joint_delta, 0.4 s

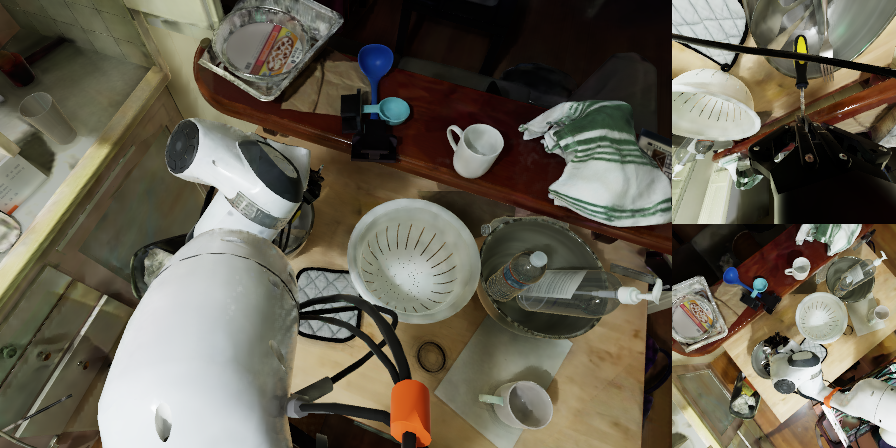R joints 31 3 4 -127 -50 141 101, 538 288 220, 54 -19 -82, 46 88 10, 7. Camera 194 41 897, 37 21 -90, 51 -86 0

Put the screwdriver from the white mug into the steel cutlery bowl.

R500537498512471523546493
